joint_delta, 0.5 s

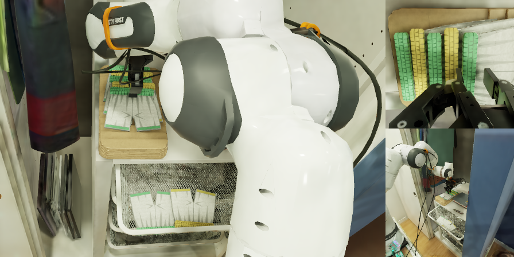R joints 1 39 9 -96 -7 134 -77, 664 101 62, -2 0 -100, -100 -1 2, 33. Camera -10 184 885, 55 -22 -81, -9 -98 20

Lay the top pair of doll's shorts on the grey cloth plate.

R500507499498498518501501
